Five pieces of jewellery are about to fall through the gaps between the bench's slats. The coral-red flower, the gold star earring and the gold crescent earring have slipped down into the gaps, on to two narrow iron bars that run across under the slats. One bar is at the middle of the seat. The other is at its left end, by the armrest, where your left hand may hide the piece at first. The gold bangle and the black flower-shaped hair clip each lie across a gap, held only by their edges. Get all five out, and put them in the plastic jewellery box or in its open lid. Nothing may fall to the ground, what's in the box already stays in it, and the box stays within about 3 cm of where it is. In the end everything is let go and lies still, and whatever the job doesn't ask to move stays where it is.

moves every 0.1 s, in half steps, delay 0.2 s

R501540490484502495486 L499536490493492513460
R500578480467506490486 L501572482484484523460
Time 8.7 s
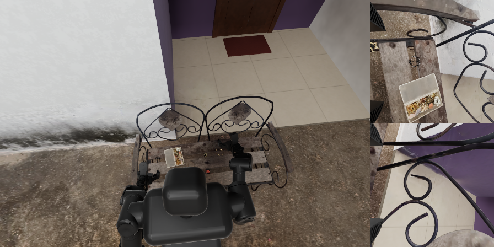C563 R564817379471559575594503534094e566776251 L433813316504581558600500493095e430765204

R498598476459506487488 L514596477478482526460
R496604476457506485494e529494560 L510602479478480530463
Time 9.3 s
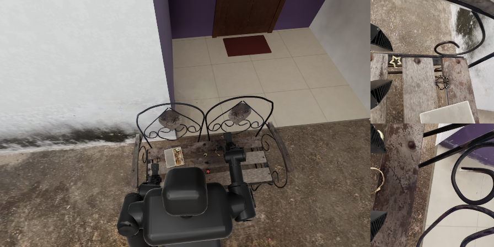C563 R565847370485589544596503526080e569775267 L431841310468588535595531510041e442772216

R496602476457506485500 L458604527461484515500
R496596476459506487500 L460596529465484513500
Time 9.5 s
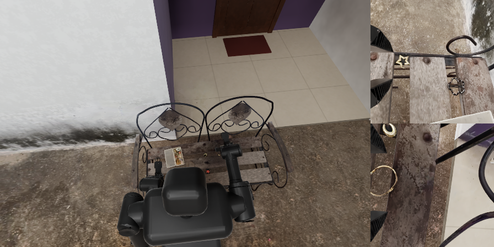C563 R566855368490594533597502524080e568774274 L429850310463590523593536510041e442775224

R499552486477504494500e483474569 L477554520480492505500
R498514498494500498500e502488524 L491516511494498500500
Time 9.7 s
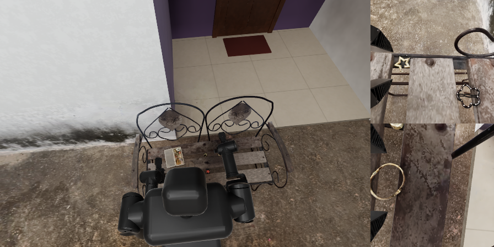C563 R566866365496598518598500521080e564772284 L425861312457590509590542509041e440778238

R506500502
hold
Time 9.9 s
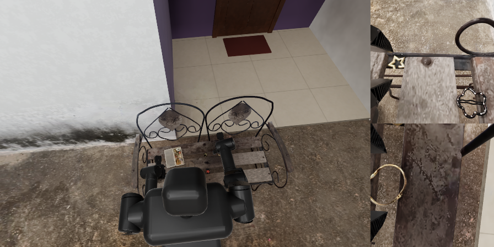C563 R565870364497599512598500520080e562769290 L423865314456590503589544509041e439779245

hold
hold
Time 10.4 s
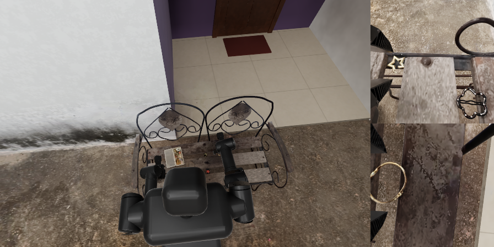C563 R565870364498599512598500521080e563769290 L424865314457590503590542508041e438779246

L480522502497504490500
L484532501e445494514
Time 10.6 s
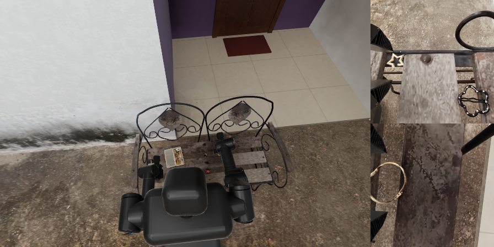C563 R565870364498599512598500521080e563769290 L421868314464593502593536506045e434779247

L484538501e445492516
L478542498
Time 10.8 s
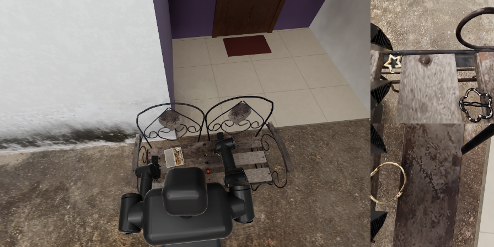C563 R565870364498599512598500521080e563769290 L421870314466594502594534505045e430778247

L484542501
L492532501
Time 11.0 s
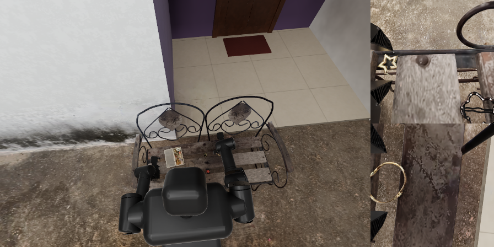C563 R565870364498599512598500521080e563769290 L419875314466594502594534505045e425777249

L498524500
L504512502e487496511
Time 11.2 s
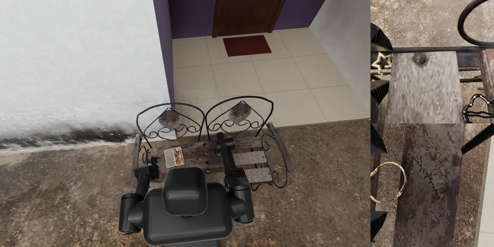C563 R565870364498599512598500521080e563769290 L418878314466594502594534505045e424777250

L498504498e484496507
L494500498
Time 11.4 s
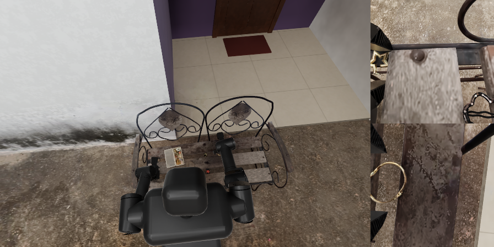C563 R565870364498599512598500521080e563769290 L418880314466594502594533505046e423777251

L496502498
L496502498
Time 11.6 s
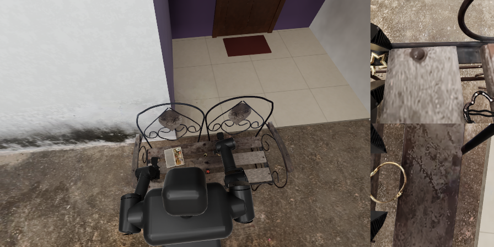C563 R565870364498599512598500521080e563769290 L418880314467594502594533505046e422777252

L494500498
L494500498
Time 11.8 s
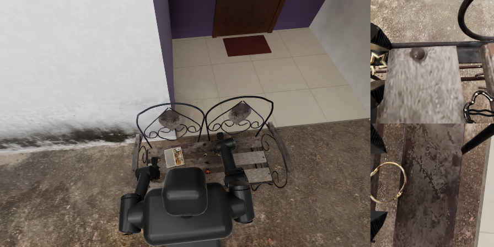C563 R565870364498599512598500521080e563769290 L418880314466594502594533505046e422777252

L494500498
L496502496500500506500
L497502492501500510500
L499502490501502508500
L499500490498502504460
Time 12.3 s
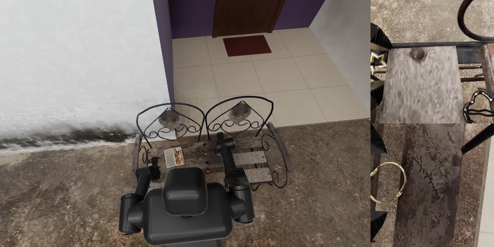C563 R565870364498599512598500521080e563769290 L418880314465593502593535505046e422777252

L496494494498500502460
L500498498500500498462e482496501
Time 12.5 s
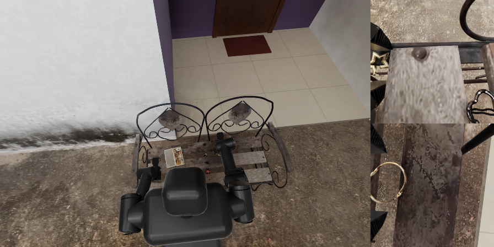C563 R565870364498599512598500521080e563769290 L418879313461592503592538504040e423777251

L506492496500500498470e484496503
L506492496500500498469
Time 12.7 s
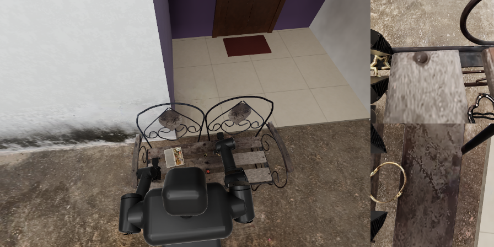C563 R565870364498599512598500521080e563769290 L417879313461592502592539504032e422777251

L506496498500500500469
L500500500
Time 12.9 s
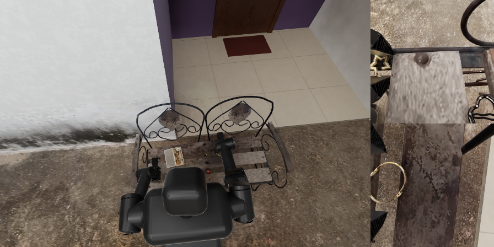C563 R565870364498599512598500521080e563769290 L418878313462592502592538504032e420777251

hold
hold
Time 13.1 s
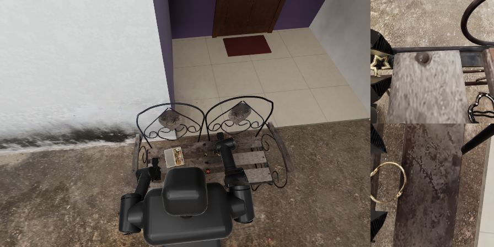C563 R565870364498599512598500521080e563769290 L418878313462592502592538504032e420777251

hold
hold
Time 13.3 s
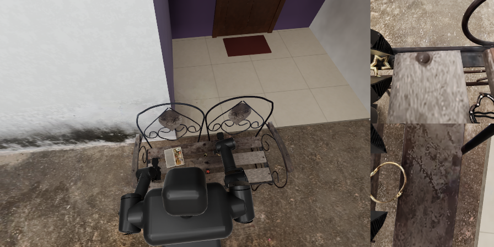C563 R565870364498599512598500521080e563769290 L418878313462592502592538504032e421777251

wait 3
L508480501
L516460503
L522452502
L520452500e497500490
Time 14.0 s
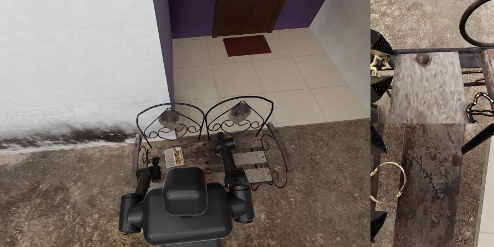C563 R565870364498599512598500521080e563769290 L418875313461592502592539504032e421777250

L528460524508498493490e488498501
L530466548513498491490
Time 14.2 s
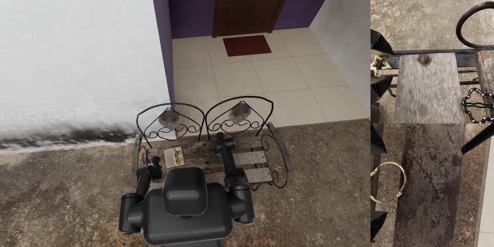C563 R565870364498599512598500521080e563769290 L422869314462592502592538504032e422777249

L554466572517496485490
L573466585518492477490
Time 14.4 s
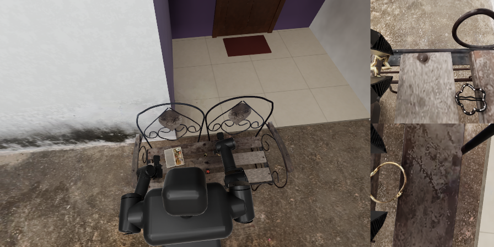C563 R565870364498599512598500521080e563769290 L423866316464593505593536506032e422777249

L594474581516488471490e515500541
L601482569510486469490e517498545
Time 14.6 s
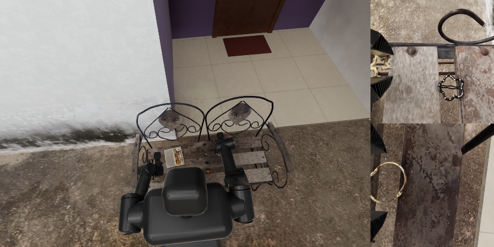C563 R565870364498599512598500521080e563769290 L432862326472595511596527511032e423777252

L601490557504488470490
L598494553504488470490
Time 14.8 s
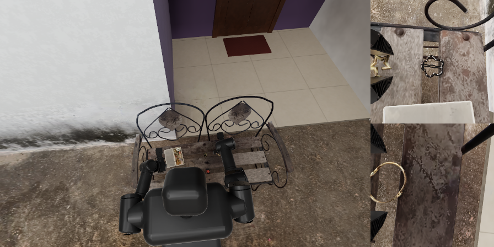C563 R565870364498599512598500521080e563769290 L442860333482597514597516517032e426777257

L571508541502492480490
L548522526499496488490e501492538
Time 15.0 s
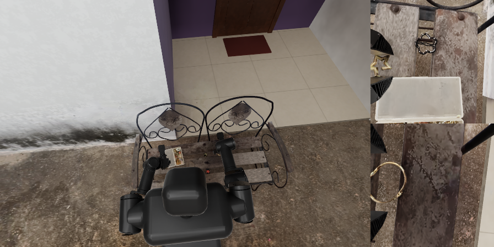C563 R565870364498599512598500521080e563769290 L450860337489598514598508520032e428777260

L531534516496498496490e493488543
L523540512494500500490
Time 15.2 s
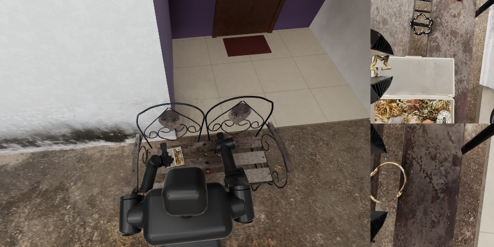C563 R565870364498599512598500521080e563769290 L457861341496599515597501522032e430776263

L512526505496502500514
L504508502498500500511
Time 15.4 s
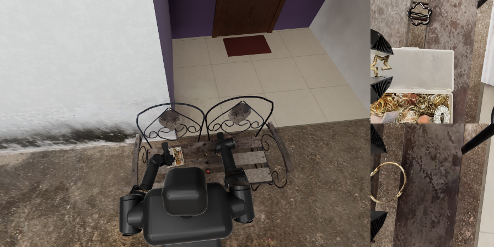C563 R565870364498599512598500521080e563769290 L459864343497599513597500523032e430775267

L498502498500500500510
hold
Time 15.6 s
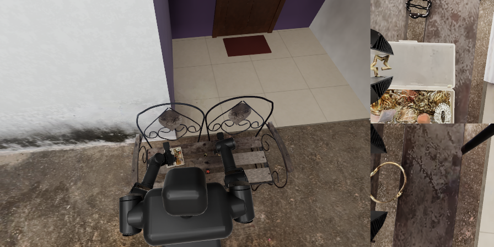C563 R565870364498599512598500521080e563769290 L461866343497599512597500522038e431775269

hold
hold
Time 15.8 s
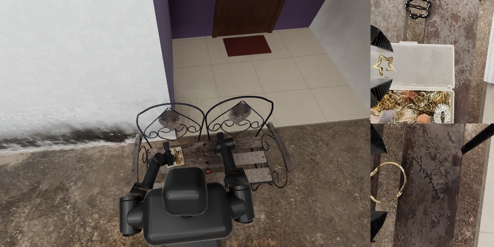C563 R565870364498599512598500521080e563769290 L461866344497599512597500522041e430775269

hold
hold
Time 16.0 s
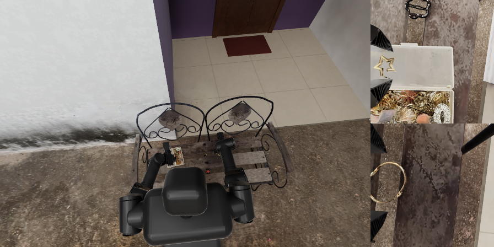C563 R565870364498599512598500521080e563769290 L461866343497599512597500522042e430775269

hold
hold
